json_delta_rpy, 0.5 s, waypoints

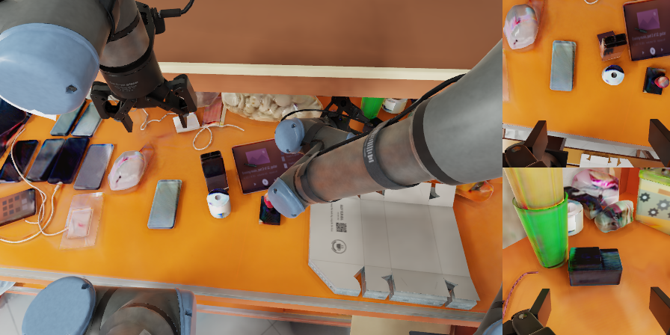R 574 -195 75, 58 -64 -50, -74 -67 0, 87. L 284 226 358, 16 3 -99, 17 -99 0, 88. Camera -111 3 769, 61 10 -79, 11 -99 -5

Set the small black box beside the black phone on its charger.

{"right": {"position": {"x": 53.1, "y": -58.1, "z": -44.4}, "rotation": {"roll": 0.3, "pitch": 0.0, "yaw": 0.7}}, "left": {"position": {"x": 0.0, "y": -0.2, "z": 0.1}}}
